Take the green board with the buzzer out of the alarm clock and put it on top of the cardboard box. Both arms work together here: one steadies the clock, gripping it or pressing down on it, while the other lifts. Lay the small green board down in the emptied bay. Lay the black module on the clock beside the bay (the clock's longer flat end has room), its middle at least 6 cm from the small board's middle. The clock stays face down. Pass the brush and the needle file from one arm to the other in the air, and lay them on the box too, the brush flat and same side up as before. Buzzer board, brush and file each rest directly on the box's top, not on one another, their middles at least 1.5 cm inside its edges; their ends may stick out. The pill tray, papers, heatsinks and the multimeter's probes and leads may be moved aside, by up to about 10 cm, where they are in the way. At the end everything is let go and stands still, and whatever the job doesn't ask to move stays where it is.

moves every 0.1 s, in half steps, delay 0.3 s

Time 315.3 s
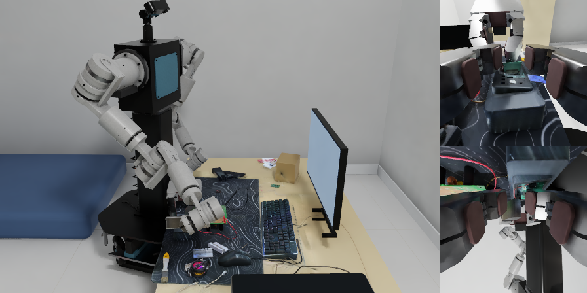C520 R466723637491547588400496492040e449638608 L458721644502505400400506499050e432666814

hold
hold
hold
hold
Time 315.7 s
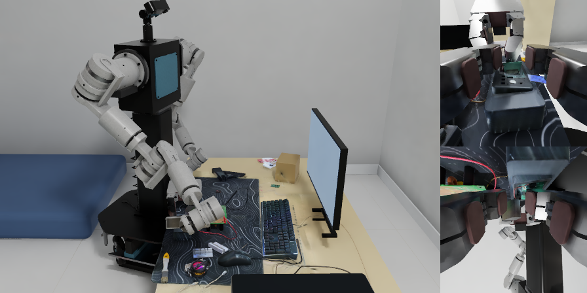C520 R466723637491547588400496492040e449638608 L458721644502505400400506499049e432666814

hold
hold
hold
hold
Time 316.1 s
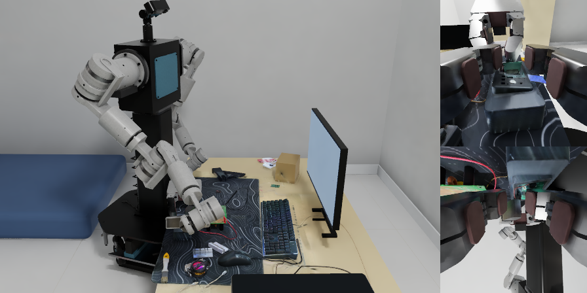C520 R466723637491547588400496492040e449638608 L458721644502505400400506499050e432666814

hold
hold
hold
hold
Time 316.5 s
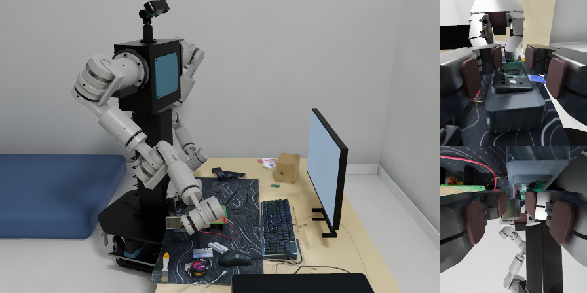C520 R466723637491547588400496492040e449638608 L458721644502505400400506499049e432666814

hold
hold
hold
hold
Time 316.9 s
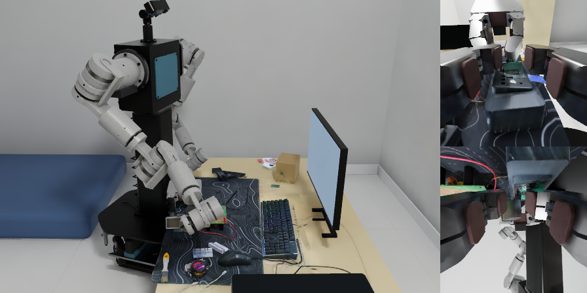C520 R466723637491547588400496492040e449638608 L458721644502505400400506499049e432666814

hold
hold
hold
hold
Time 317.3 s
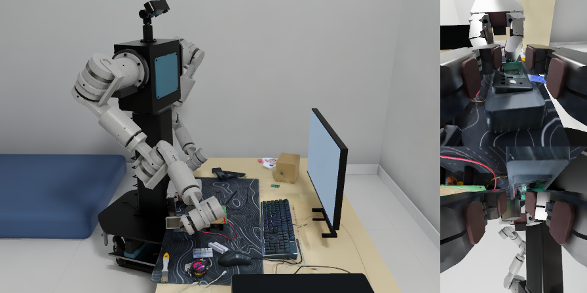C520 R466723637491547588400496492040e449638608 L458721644502505400400506499049e432666814

hold
hold
L501500497
L503500497
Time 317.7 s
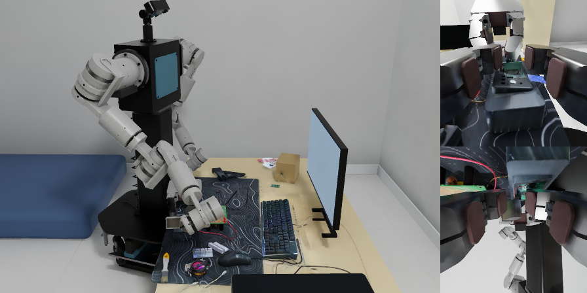C520 R466723637491547588400496492040e449638608 L458721644502505400400506499049e432666814

L502500495498500501505
L501498491
L502500489e519504500
L502502489e522506503
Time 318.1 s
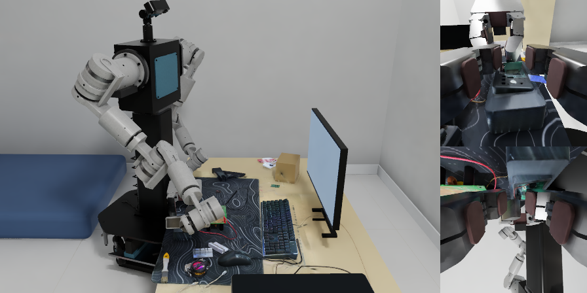C520 R466723637491547588400496492040e449638608 L458721643502505400400506499051e432666814

L500504494
hold
hold
hold
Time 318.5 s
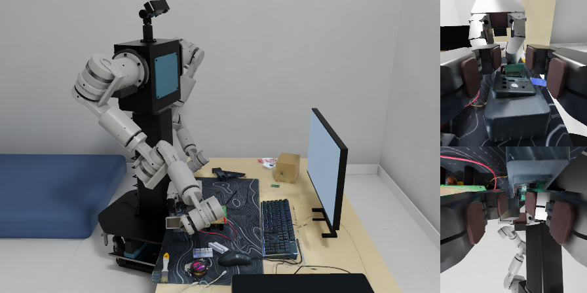C520 R466723637491547588400496492040e449638608 L459721641502504400400506498052e435666813

hold
hold
hold
hold
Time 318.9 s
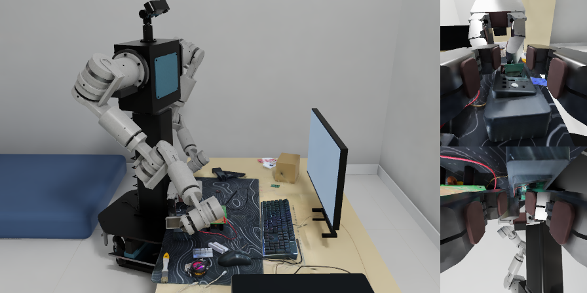C520 R466723637491547588400496492040e449638608 L459721641502504400400506498052e435666813

hold
hold
hold
hold
